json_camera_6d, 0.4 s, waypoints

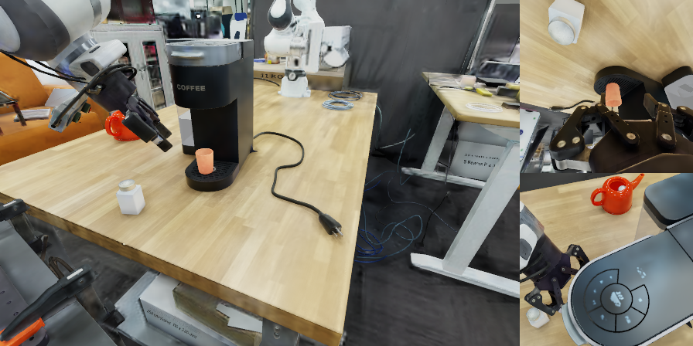R -208 -73 569, 54 62 57, -30 -49 82, 66. Camera 337, 2 -87 -50
{"arm": {"position": [-0.208, -0.073, 0.569], "rotation": [-0.787, 0.613, 0.077, -0.300, -0.488, 0.820], "gripper": 0.066}}

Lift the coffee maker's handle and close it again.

{"arm": {"position": [-0.200, -0.112, 0.490], "rotation": [-0.785, 0.569, -0.245, -0.536, -0.426, 0.729], "gripper": 0.072}}
